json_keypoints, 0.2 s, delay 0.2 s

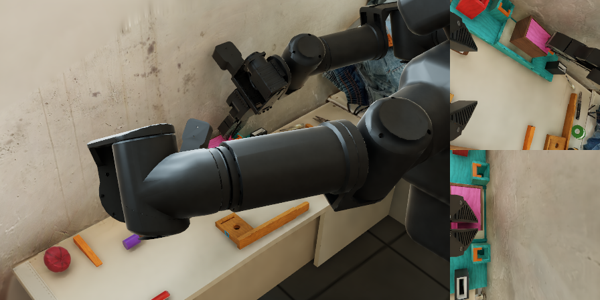R 522 48 97, 49 0 -87, 0 -100 0, 8. L 403 170 70, 27 -65 -71, -92 -39 0, 69. Camera -318 775 904, 60 -51 -61, -65 -76 0
{"right": {"points": [463.5, 48.2, 201.8, 522.4, 62.0, 97.2, 522.3, 34.0, 97.2]}, "left": {"points": [370.2, 248.0, 155.1, 361.9, 152.5, 70.4, 443.5, 186.8, 70.0]}}

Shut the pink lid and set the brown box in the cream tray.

{"right": {"points": [462.7, 49.0, 200.0, 522.0, 59.1, 95.7, 522.0, 39.1, 95.7]}, "left": {"points": [370.3, 248.2, 155.1, 361.8, 152.6, 70.4, 444.0, 187.1, 70.1]}}
